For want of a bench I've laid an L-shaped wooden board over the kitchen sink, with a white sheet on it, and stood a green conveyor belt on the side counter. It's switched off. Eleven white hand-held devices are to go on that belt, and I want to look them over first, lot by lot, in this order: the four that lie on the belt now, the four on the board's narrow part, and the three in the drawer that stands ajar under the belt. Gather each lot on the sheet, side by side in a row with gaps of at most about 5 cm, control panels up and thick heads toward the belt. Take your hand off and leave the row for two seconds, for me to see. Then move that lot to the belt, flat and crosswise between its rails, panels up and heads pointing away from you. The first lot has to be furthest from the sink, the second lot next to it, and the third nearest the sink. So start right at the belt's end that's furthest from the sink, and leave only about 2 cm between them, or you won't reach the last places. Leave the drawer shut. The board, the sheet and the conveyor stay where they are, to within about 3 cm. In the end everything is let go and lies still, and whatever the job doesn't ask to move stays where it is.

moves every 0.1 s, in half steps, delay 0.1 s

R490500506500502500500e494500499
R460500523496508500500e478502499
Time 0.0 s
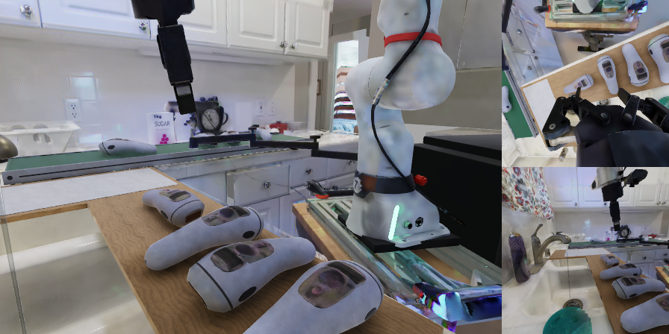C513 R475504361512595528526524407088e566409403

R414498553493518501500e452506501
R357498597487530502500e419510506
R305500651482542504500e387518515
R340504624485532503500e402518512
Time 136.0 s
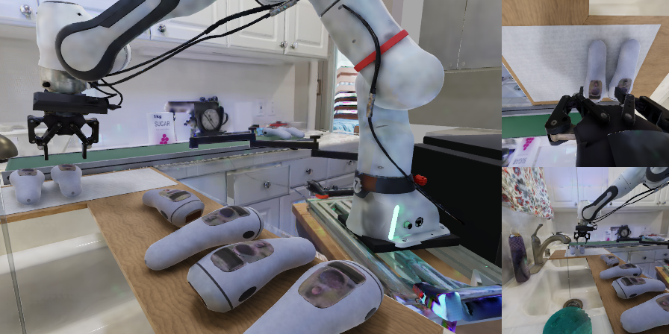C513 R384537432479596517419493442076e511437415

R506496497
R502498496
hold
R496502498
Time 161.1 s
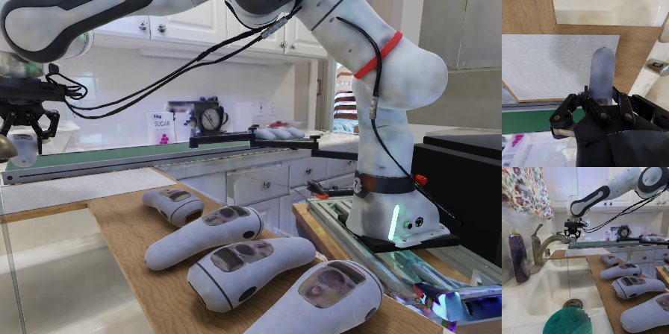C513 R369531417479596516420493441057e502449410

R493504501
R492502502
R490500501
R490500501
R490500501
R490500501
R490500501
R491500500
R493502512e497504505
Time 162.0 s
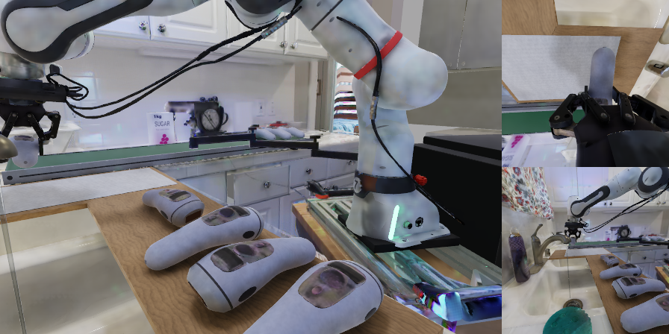C513 R370531417479596516420493440057e502449411

R497502546e498504517
R503500602498500499490e500500537
R515498668499502497490e505496562
R532494732500502496490e511492584
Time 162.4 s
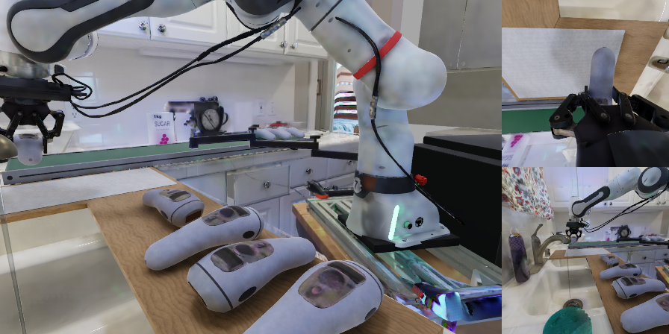C513 R369531424479597515420492440057e503449414

R554488783500502496490e521488603
R547488709e518488576
R568484725497500496490e528482582
R596478745e540478588
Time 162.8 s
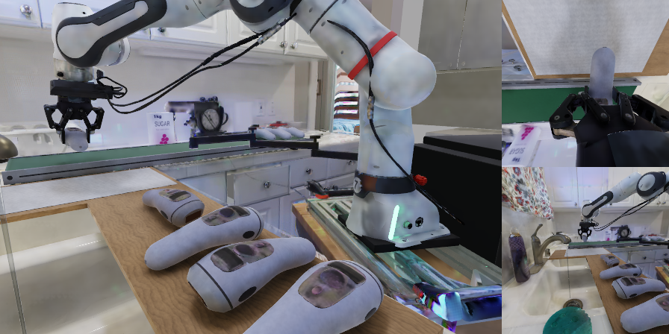C513 R377530468481597516419494442057e505448430

R638474793497498496490e557472604
R617476727e548472579
R652476746e563470585
R684476745e574466582
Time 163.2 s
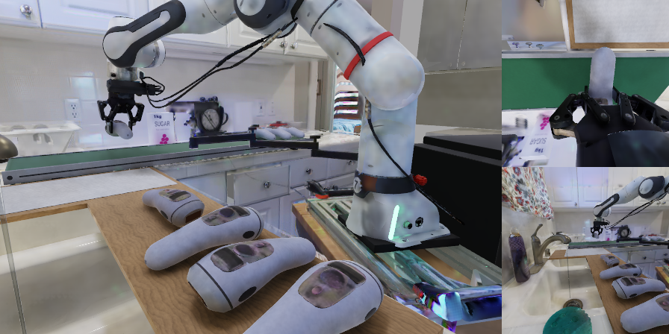C513 R394527511482597515419494442057e512447444

R645482669e559468555
R685480695e574466564
R718478705e586464563
R670482644e567468544
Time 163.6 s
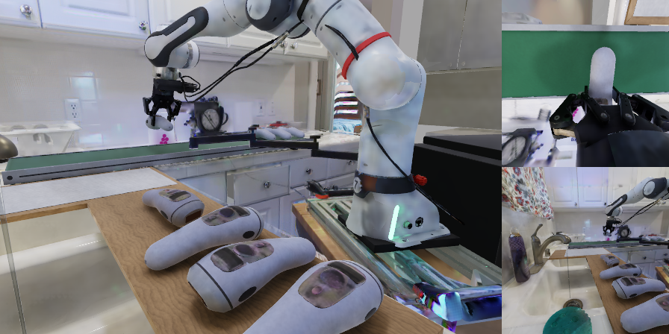C513 R419524545482597515419494441057e521445456

R707480660e581466547
R730478654500498500490e588466544
R672484602e568468526
R698482605e578466525
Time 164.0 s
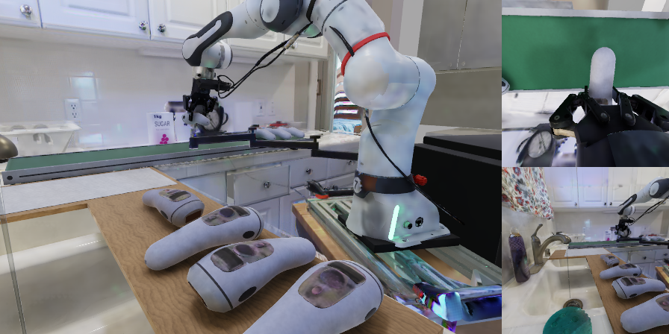C513 R451522574481597516419494441057e532443465

R706480595500500500490e578466520
R714480588e582466518
R709482576500500500490e578466511
R675484551e566468504
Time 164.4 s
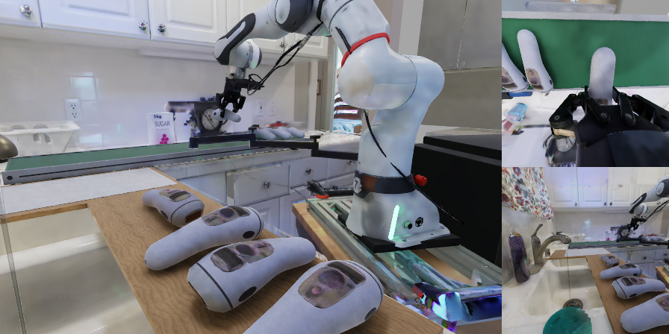C513 R477520590480597517419494441057e542442470

R614488517500500500490e544472495
R551492490e521474487
R508496473
R490496469
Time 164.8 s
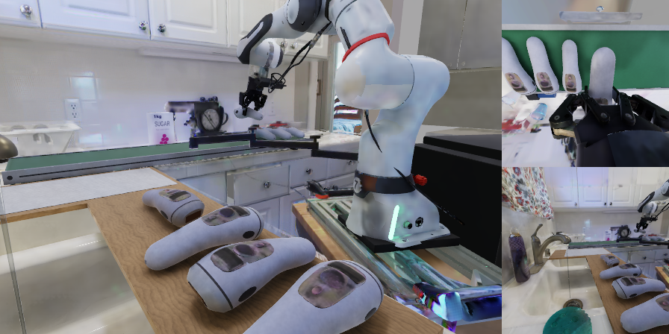C513 R497518598480596518419494441057e550440473

R492498473
R499498477
R504498480
R505498482
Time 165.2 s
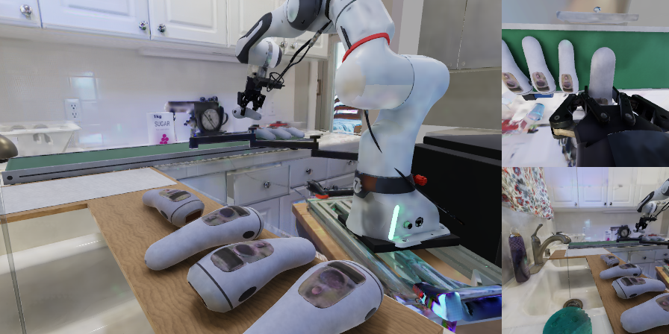C513 R495518596480596518420494441057e550439472

R505498487
R504500493
R504502497
R504502502
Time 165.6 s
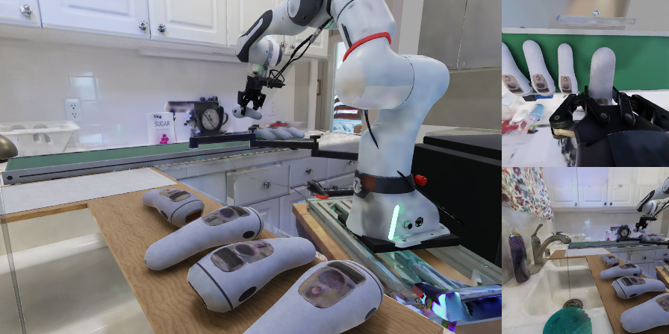C513 R496518594480596517420494441057e550438470

R502502505
R500502504
R497500505
R495500504
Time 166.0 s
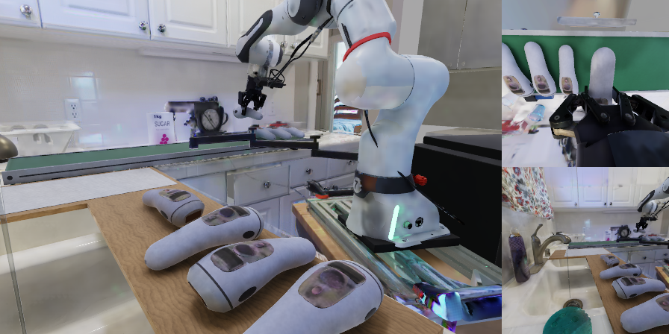C513 R497518594480596518420494441057e550437470

R495500504
R497500505
R499500506
R500500504
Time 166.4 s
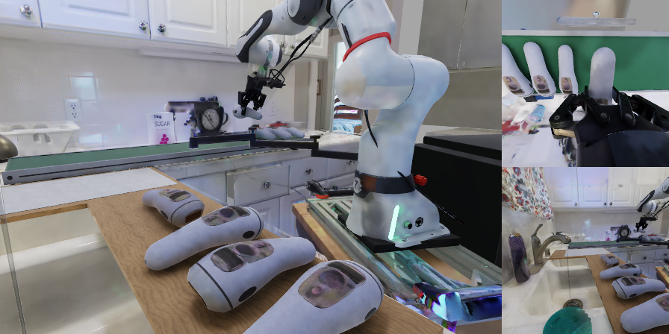C513 R496518594480596518419494441057e550437470

R500500504
R498500504
R498500504
R498502504
R498502504
R498504504
R498504504
R499504502
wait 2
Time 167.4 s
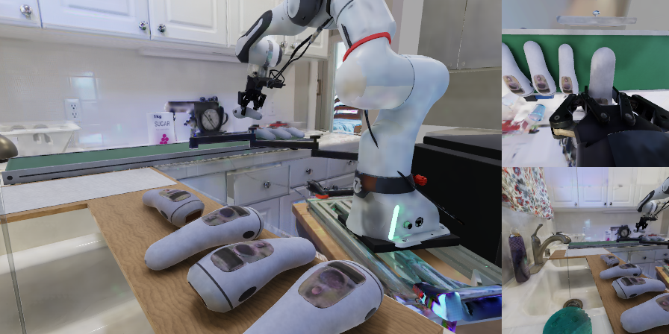C513 R496518594480596518419494441057e550438470

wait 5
R502528496
R503558495
R504572493
R501590498
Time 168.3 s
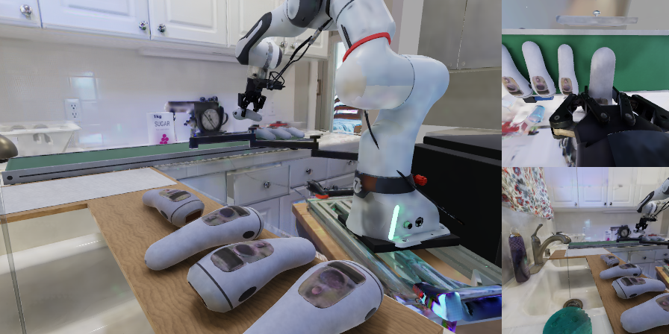C513 R496523595481597517419494442057e549439472

R497596501
R494584503
R492572502
R492562502
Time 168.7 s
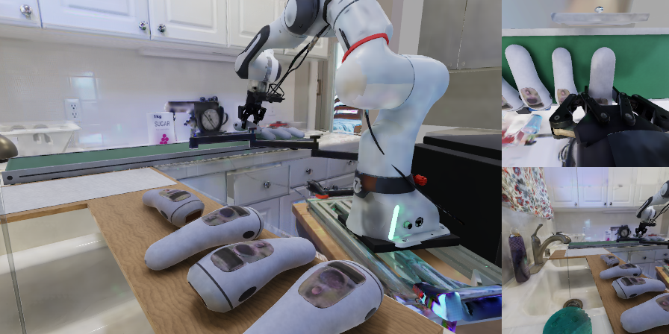C513 R496536595481597517418494443057e548443474

R492544502
R493532501
R495518502
R496506500
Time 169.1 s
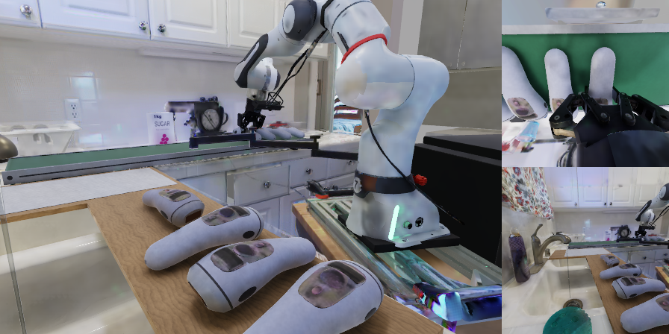C513 R496542596481597517418494443057e547446476

R496500500
R496498500
R496498500502494501519
R496498500502494501519
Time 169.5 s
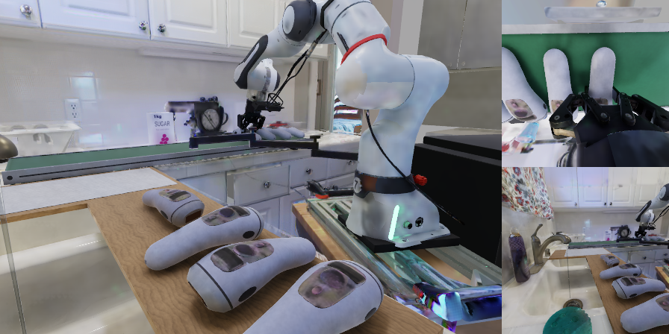C513 R496543596481597517418494443057e547446476

R496498498502496501519
R499502497500496500512
R503506495
R504506493
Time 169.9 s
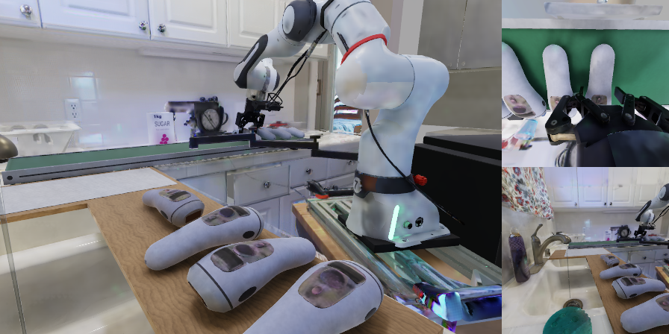C513 R495542596480596518419495441076e547446476

R503506495
R503506495
R503506495
R503504495
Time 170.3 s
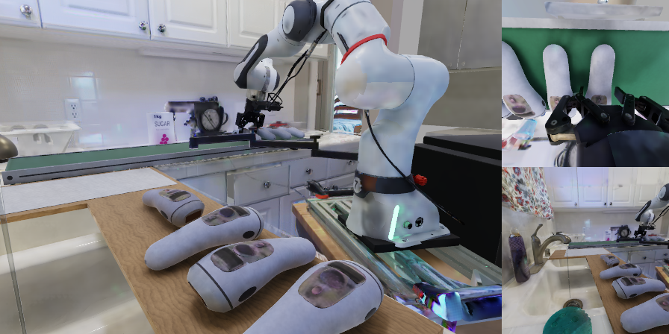C513 R495542596480596518420495441076e547446476

R502502496
R504500497
R504486497
R506472497
R512424491
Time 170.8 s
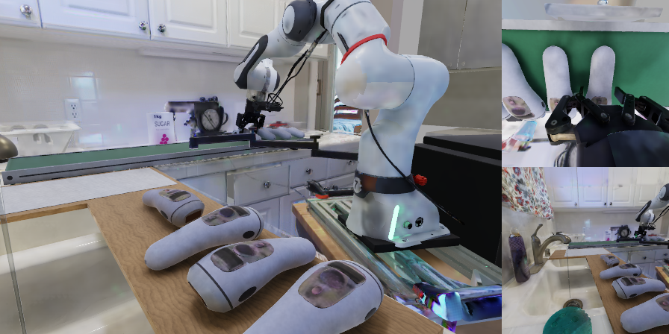C513 R495543596481597518420495441076e548446476

R518376485
R516386484
R513414484
R509456487
